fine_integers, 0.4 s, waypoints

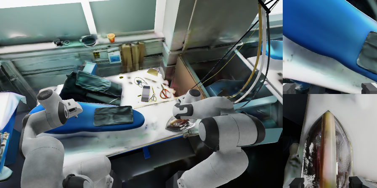R 438 -288 147, 0 0 -100, 89 46 0, 55. L 288 473 337, 3 1 -100, 52 -86 0, 78. Camera -116 25 1210, 57 1 -82, 2 -100 0
43841,-28817,14661,16231,26840,-27,5453,28771,47308,33665,-30220,-8420,-462,7800

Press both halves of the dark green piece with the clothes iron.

43997,-28764,10342,16146,26973,19,4785,28801,47313,33665,-30217,-8420,-462,7800
